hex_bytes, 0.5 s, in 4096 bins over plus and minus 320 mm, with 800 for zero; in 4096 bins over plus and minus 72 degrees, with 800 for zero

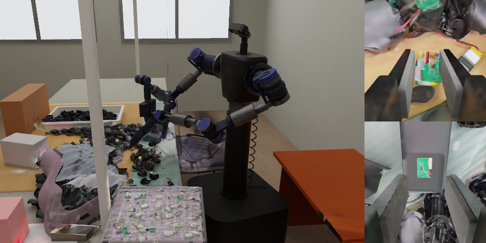R -232 778 2064, 0 100 -1, -46 -1 -89, 29. L -326 842 1843, -61 77 22, 34 0 94, 20. Camera 892, 0 34 94, 100 0 0

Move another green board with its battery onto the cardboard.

800800800800800800AD17CD7E386A800800800CE6
